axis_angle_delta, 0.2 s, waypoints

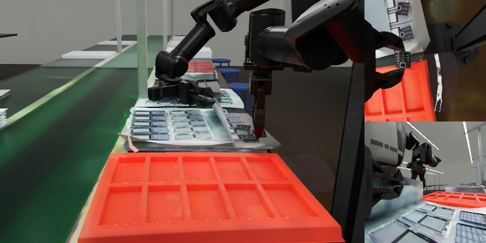R 300 -52 127, -55 84 2, -3 0 -100, 11. L 186 132 78, -2 -4 -100, 12 99 -4, 48. Camera 393 1088 397, 0 -96 -29, -100 -1 1

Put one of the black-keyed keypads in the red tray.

right position: 0.0 0.0 0.0; rotation: 0.38 0.10 0.92 0.1; gripper: 0.0
left position: -0.7 3.0 0.9; rotation: 0.80 -0.58 -0.18 2.5; gripper: 3.6
